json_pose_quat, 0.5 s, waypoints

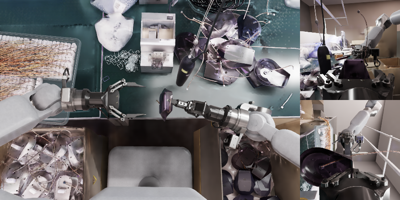R 342 -60 197, 26 96 6, -5 -5 100, 5. L 343 22 191, 1 -100 -5, -100 -1 -5, 88. Camera 177 0 951, 22 0 -98, 1 -100 0
{"right": {"position": [0.342, -0.060, 0.197], "rotation": [0.109, 0.079, 0.681, 0.720], "gripper": 0.005}, "left": {"position": [0.343, 0.022, 0.191], "rotation": [0.472, 0.504, -0.523, 0.501], "gripper": 0.088}}

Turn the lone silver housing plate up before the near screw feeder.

{"right": {"rotation": [0.110, 0.078, 0.681, 0.720], "gripper": 0.000}, "left": {"position": [0.342, -0.043, 0.194], "rotation": [0.478, 0.506, -0.517, 0.499]}}
